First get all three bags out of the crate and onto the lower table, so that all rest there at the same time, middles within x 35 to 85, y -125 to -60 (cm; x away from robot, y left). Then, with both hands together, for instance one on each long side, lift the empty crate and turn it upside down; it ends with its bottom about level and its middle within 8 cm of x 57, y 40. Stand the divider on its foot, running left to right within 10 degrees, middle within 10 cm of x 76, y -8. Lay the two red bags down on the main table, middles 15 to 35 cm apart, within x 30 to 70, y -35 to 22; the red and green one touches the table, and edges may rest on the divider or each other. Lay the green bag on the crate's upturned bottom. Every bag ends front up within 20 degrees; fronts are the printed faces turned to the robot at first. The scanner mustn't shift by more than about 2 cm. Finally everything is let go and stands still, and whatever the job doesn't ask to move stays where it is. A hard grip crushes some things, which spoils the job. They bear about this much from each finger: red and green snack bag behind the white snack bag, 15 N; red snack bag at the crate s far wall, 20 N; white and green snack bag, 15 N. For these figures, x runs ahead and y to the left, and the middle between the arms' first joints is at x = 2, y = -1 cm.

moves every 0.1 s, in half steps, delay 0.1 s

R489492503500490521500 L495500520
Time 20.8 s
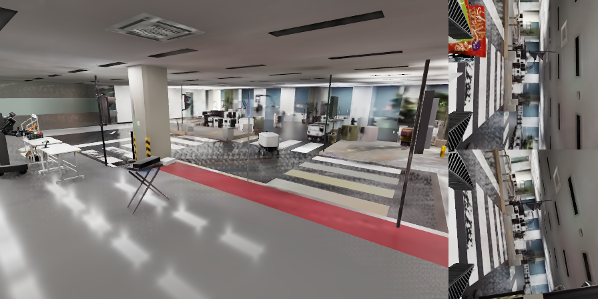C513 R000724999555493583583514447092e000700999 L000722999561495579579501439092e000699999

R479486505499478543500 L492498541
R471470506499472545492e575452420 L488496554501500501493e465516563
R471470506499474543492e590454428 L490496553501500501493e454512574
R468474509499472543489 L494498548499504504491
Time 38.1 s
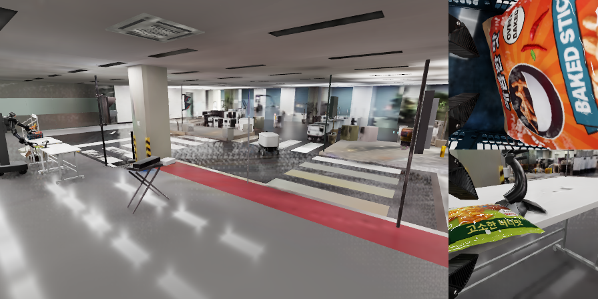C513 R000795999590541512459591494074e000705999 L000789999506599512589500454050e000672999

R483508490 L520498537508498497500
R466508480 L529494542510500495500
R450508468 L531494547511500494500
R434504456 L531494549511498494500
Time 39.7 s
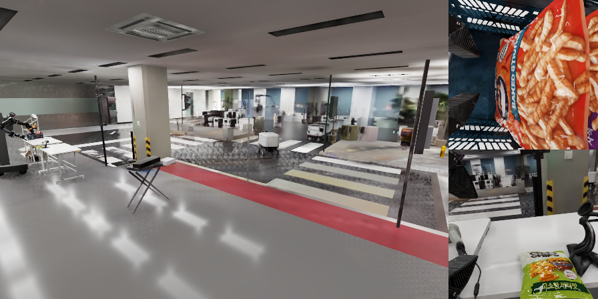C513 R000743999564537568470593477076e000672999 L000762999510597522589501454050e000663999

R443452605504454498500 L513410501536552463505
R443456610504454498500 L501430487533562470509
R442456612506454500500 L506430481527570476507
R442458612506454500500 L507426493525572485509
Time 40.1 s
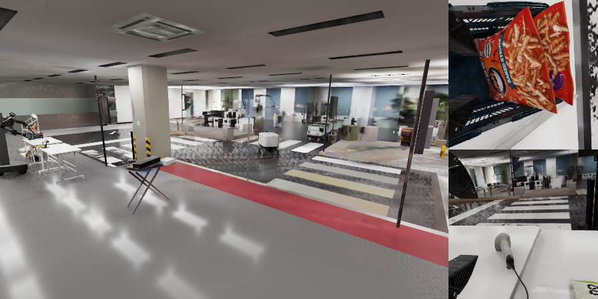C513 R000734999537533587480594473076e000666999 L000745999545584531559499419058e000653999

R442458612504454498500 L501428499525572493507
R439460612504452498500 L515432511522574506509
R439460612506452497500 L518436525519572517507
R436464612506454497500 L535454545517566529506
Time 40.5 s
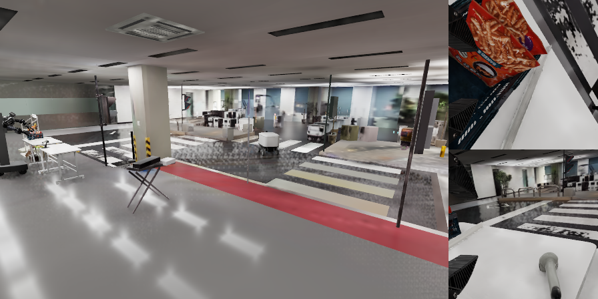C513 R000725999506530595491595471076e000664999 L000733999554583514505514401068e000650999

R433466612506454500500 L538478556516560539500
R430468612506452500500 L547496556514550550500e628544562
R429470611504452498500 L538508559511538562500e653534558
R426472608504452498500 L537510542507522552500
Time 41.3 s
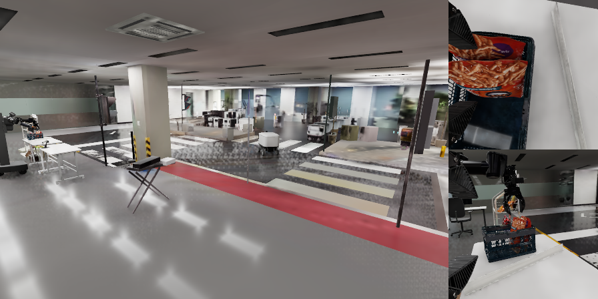C513 R000710999445521581511598482076e000645999 L000733999505599509454510412071e000656999

R421494596497450497500e551424706
R443498578500464497500
R461496561501474496500
R484500529500488497500
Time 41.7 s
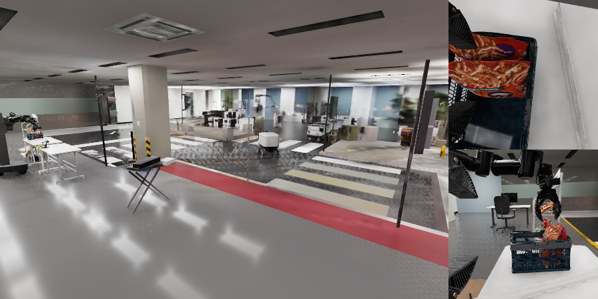C513 R000708999424521562517598486076e000632999 L000733999505599509454510412071e000656999

R498500511
R504504498
R504504498
R504502498
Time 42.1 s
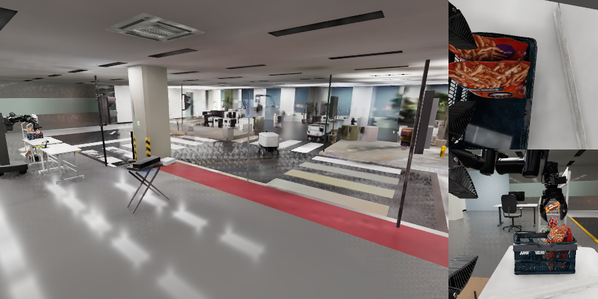C513 R000708999423522560518598487076e000631999 L000733999505599509454510412071e000656999

R504502498
R503502500
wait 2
L504532501
L507562504
L503574500
L500566503
L499548501
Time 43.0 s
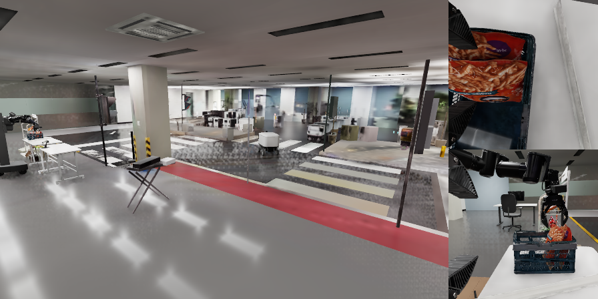C513 R000708999424522561518598487076e000631999 L000745999505599510454511412071e000660999

L499532499
L492516488
L486508471
L483502463
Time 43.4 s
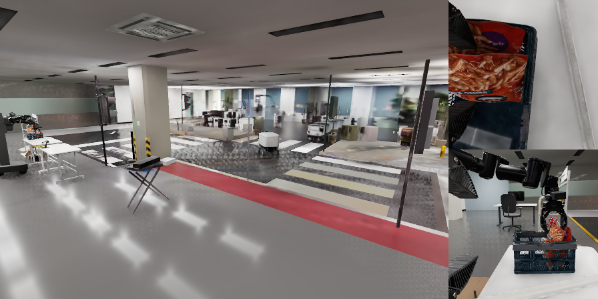C513 R000708999424522561518598487076e000631999 L000749999505599510455511412071e000662999

L484500458
L485508460496502502500
L485514462492502503500
L490522475494500503496
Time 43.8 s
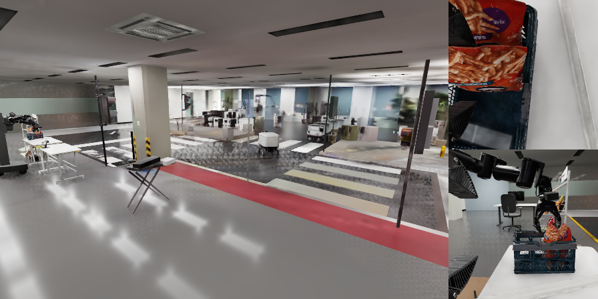C513 R000708999424522561518598487076e000631999 L000749999504600508454509412071e000662999

L494528489
L501516501500500500495
L506502511500500500490
L506496511500500500490
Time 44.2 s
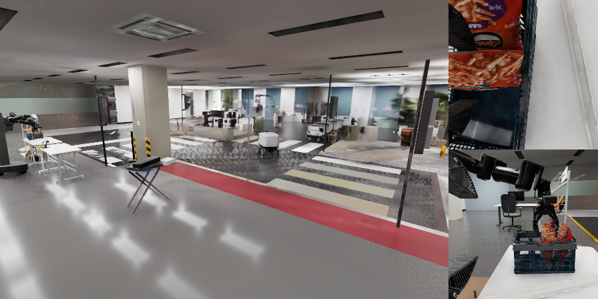C513 R000708999424522561518598487076e000631999 L000752999503600507454507412066e000663999

L503498506500500500490
L500500500500500500490
L501502499500500500490
L501502499500500500490
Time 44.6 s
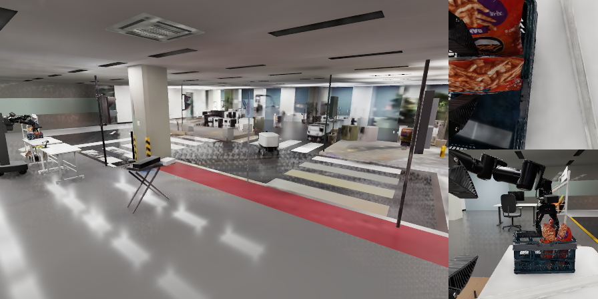C513 R000708999424522561518598487076e000631999 L000752999503600507454508412052e000663999

L500500500500500500490
L500500500500500500490
L500500500500500500490
L500500500500500500490
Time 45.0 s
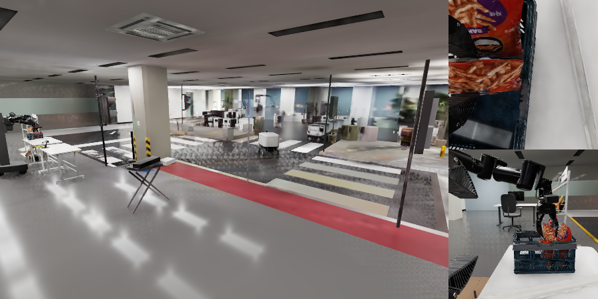C513 R000708999424522561518598487076e000631999 L000752999503600507454508412047e000663999

L500500500500500500495
L500500500500500500495
L500478500500500500495
L500456500500500500505
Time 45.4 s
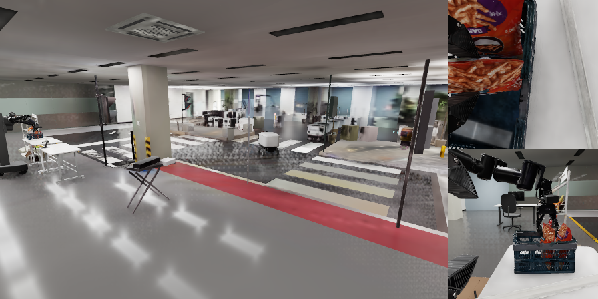C513 R000708999424522561518598487076e000631999 L000751999503600506454507412047e000661999

L502406504
L503370503e482462505
L507342507e485454505
L509336502
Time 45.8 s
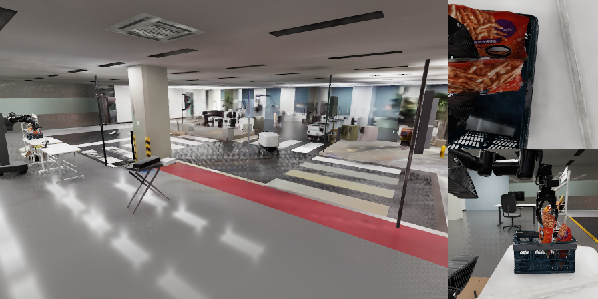C513 R000708999424522561518598487076e000631999 L000728999502600505454506411047e000655999

L509338502
L510348495
L522396464487498488500
L535436437473494479500
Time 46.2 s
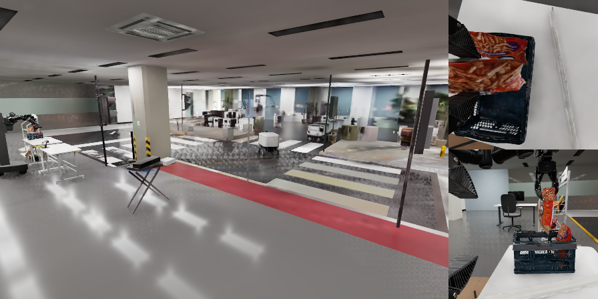C513 R000708999424522561518598487076e000631999 L000700999506600502455504411047e000646999

L537468420456488471500
L540480417446484464500e481502497
L536500425443476467500e480514495
L533508428443472473500
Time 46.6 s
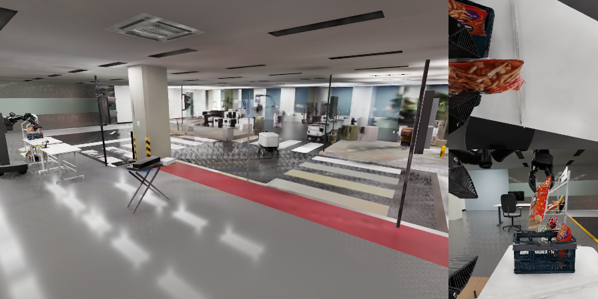C513 R000708999424522561518598487076e000631999 L000696999530590468463480409047e000647999

L534520420441470476500
L533526425440466480500
L532528426438466485500
L532532426439466487500
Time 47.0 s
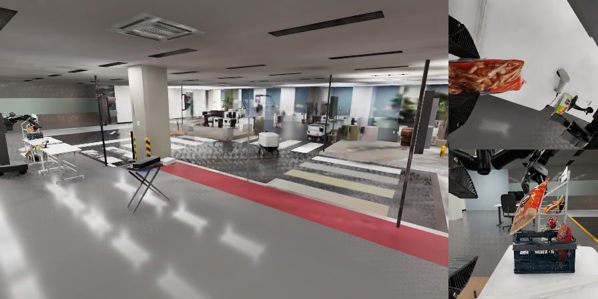C513 R000708999424522561518598487076e000631999 L000701999553562443478444420047e000657999

L533534425437464492500
L530534425436464496500
L530536428435466498500
L531540431436468499500
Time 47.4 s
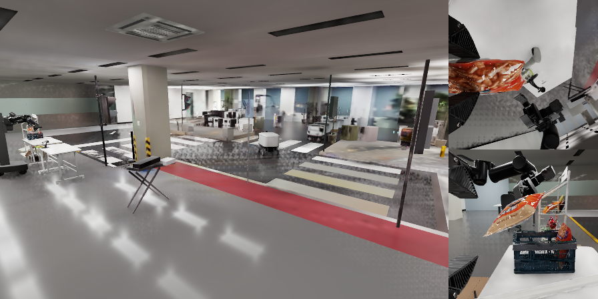C513 R000708999424522561518598487076e000631999 L000707999571530437492414450047e000672999

L529542429435468500500
L529544429434468502500
L520540442448476504500
L515530454462484503500
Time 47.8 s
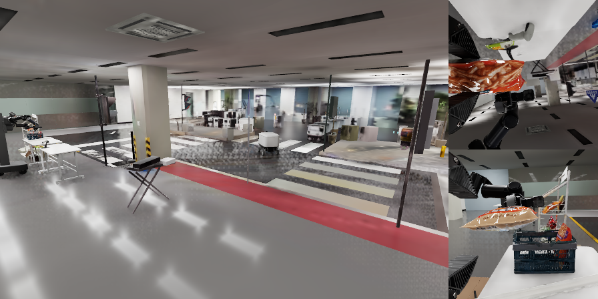C513 R000708999424522561518598487076e000631999 L000715999584505446500400492047e000685999

L509510478482492499500
L499506489
L501496501
L500494503
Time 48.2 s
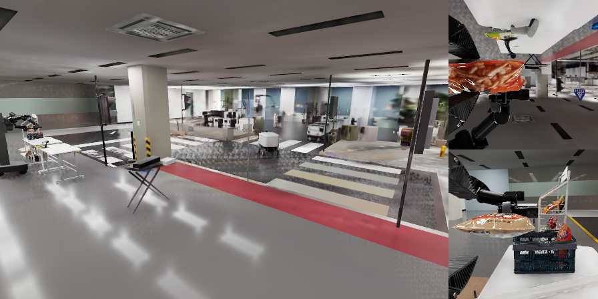C513 R000708999424522561518598487076e000631999 L000717999586501449501400499047e000689999

L500494503
L500494503
L501496501
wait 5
R470508521499492501500
R438516544497484503500
R415520558500488503495
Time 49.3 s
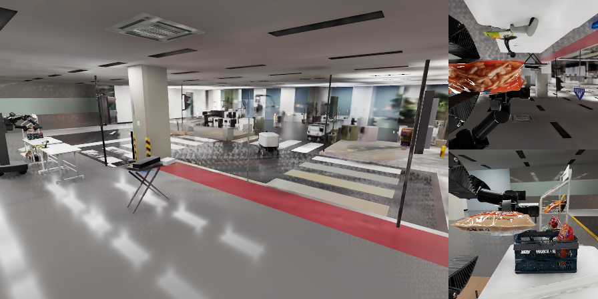C513 R000710999420522556517598486076e000632999 L000716999586500449500400500047e000689999

R412522558501496501495
R423520541499498501490
R438512533499496501491
R460508520500498500490
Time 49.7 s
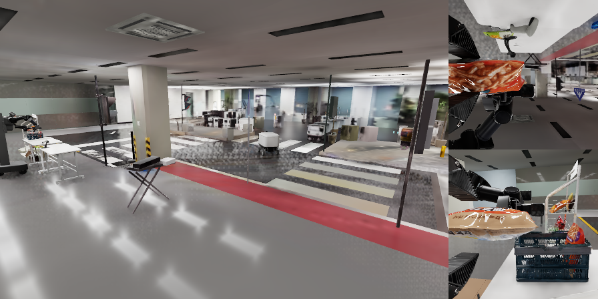C513 R000714999420522556517598487067e000634999 L000716999586500449500400500047e000689999

R472504513500498500490
R486500504499498501490
R492498500500498500490
R497500500500500500490
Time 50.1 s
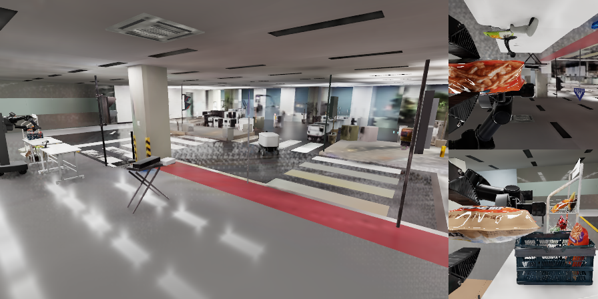C513 R000714999420522555517598487057e000635999 L000716999586500449500400500047e000689999

R497500500501500501490
R497500500500500500490
R496498499500498500490
R496498499500498500495
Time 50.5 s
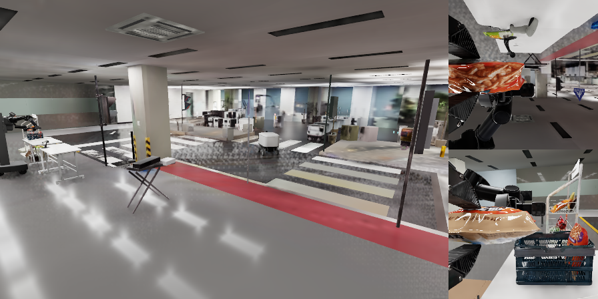C513 R000714999420522556517598487049e000635999 L000716999586501449500400499047e000689999

R497500500500500500495
R497500500500500500495
R497498500500500500505
hold
hold
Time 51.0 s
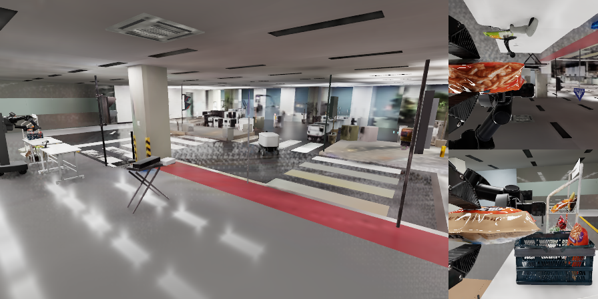C513 R000714999420522556518598487049e000635999 L000716999586501449500400499047e000689999

hold
hold
L500500500500500500523
L500500500500500500523
L500502500500500500518
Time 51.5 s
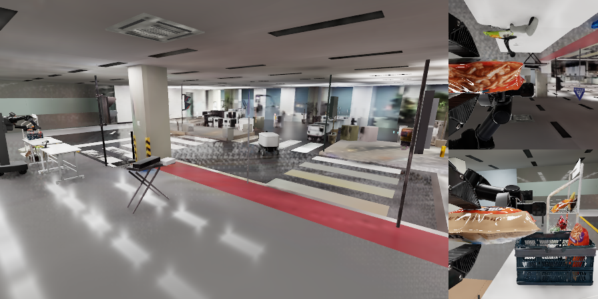C513 R000714999420522555517598487049e000635999 L000716999586500449500400500057e000689999

L500502500500500500507
hold
hold
hold
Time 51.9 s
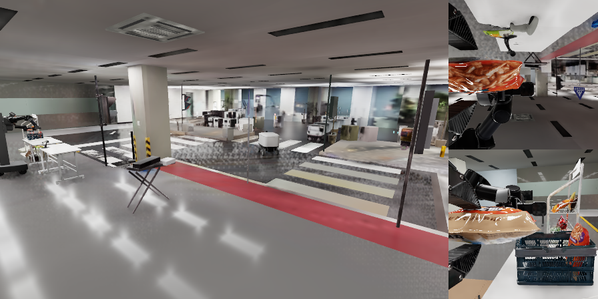C513 R000714999420522555517598487049e000635999 L000716999586500449500400500069e000688999

hold
R511500494 L486502509
R522498488 L471502517
R549492469 L445496534
R572490457 L427488545
R596504427 L450490573527512509500
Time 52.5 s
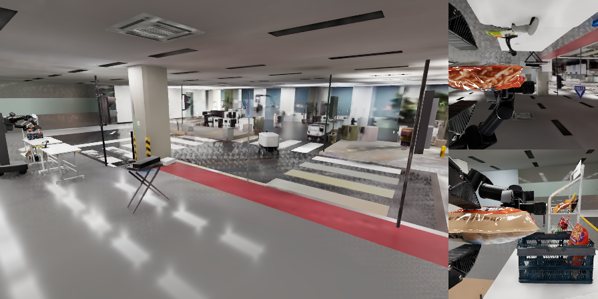C513 R000713999419522555517598487049e000635999 L000715999586499448499400500069e000685999

R606520401 L480490590553526516500
R611530390497514500500 L503462610561528513500
R609530391497526500500 L502466605560530514500
R609528389497546500500 L499470599560532514500
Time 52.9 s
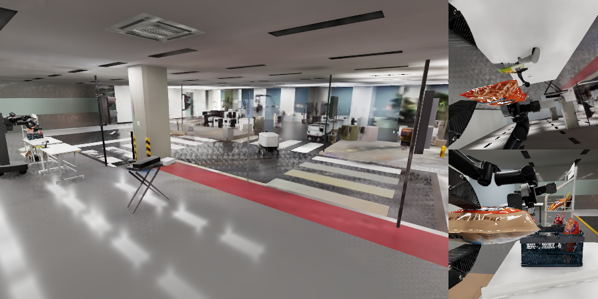C513 R000717999424522561517598486049e000637999 L000714999571534439508409458069e000672999

R609526391497562500500 L499474596562534515500
R604522389499566504500 L496486596563532517500
R600518393500566503500 L492494595562532518500
R606520399501566501500e361638323 L486506596559532518500
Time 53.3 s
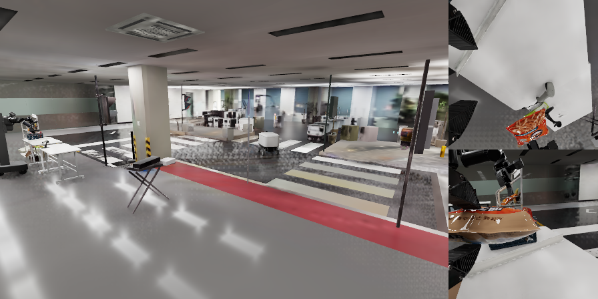C513 R000725999457527586509596474049e000647999 L000711999551569448502439421069e000657999

R621512405506572500500e362612375 L486512596560532517500
R630524404501570499500 L480526593560532517500
R626534412500566500500 L479534589559532518500
R627554423497566500500 L477548582559532518500
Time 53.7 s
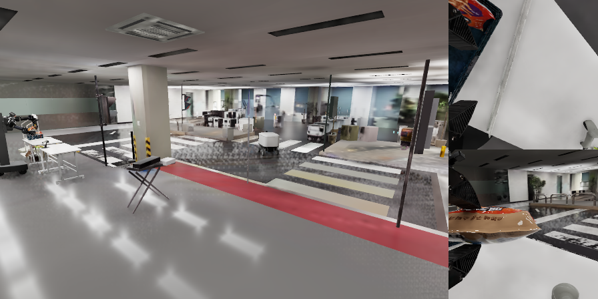C513 R000729999499525597497597475049e000665999 L000715999534590472489474404069e000651999

R626566433497566500500 L477554576559534518500
R625570451497566500500 L474560573559534518500
R626574463497564500500 L475564569559532518500
R621574474500562500500 L477554549543526515500
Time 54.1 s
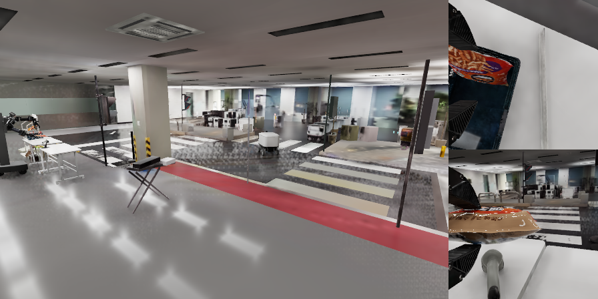C513 R000745999550529582484596476049e000678999 L000726999518597516464522409069e000652999

R625574476500564500500e479600562 L483544531530520511500
R623576477500564500500e490604585 L491524516516510506500
R626570480501564499500 L497514497
R601554489501550499500
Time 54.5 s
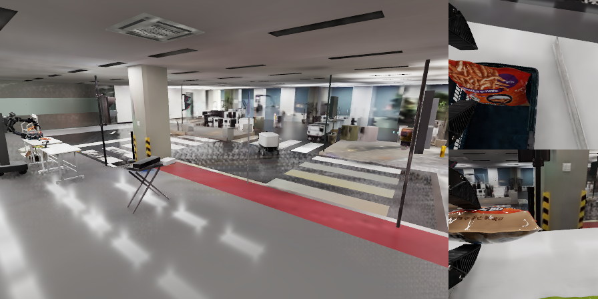C513 R000761999583530548475596485049e000695999 L000731999515595527455531416069e000655999

R575540498503536500500
R540520501500518500500
R512504505
hold
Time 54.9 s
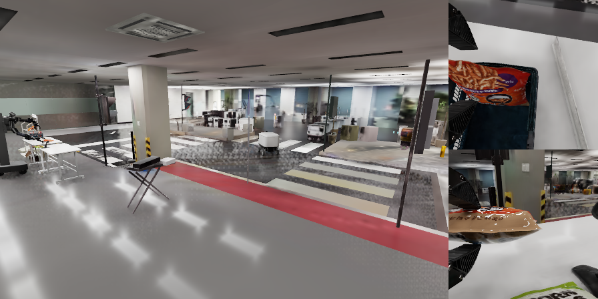C513 R000766999589529535473596489049e000702999 L000731999515595527455531416069e000655999

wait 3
R499546501496500510500 L508534512500514500500
R499590501494500519500 L517568526500526500500
R500598503492500520500 L509594529499514501500
R501586501494500519500 L507600531
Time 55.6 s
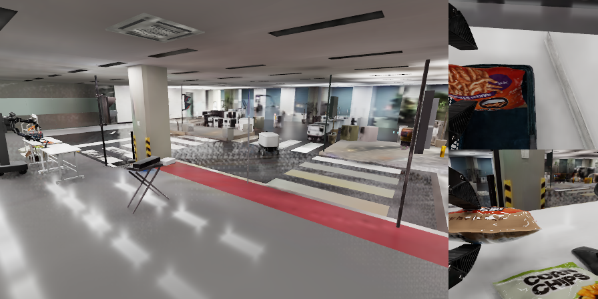C513 R000780999586539533463592485049e000703999 L000742999518595526445531423069e000658999

R502564504494500516500 L505570518
R500546503494500513500 L498538509
R500526506499500507500 L488510495499498501500
R497522500 L480504471494500503500
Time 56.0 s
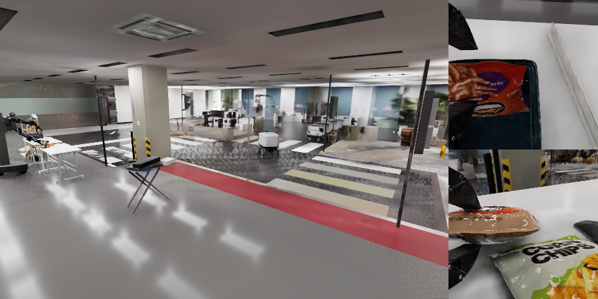C513 R000789999582547532456588483049e000702999 L000752999517595525445530422069e000663999

R494514500499500501519 L468498455492500506495
R493506502499500501519 L465494446492500506495
R492500500500500500515 L483494465496502502490
R490500496501500501506 L498496487499502499490
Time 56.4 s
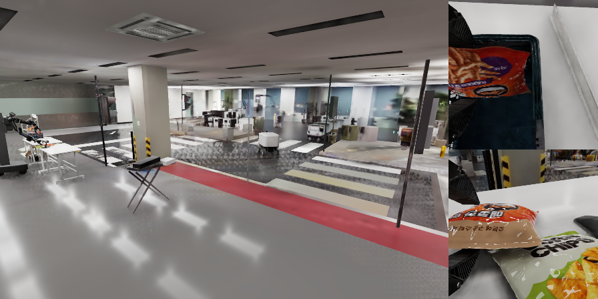C513 R000791999582548532455588482063e000702999 L000752999514597521444525421065e000662999

R474498484 L503498497499500499490
R460490472 L500498500500500500490
R449474461 L500498500500500500490
R447462457 L501498501500500500490
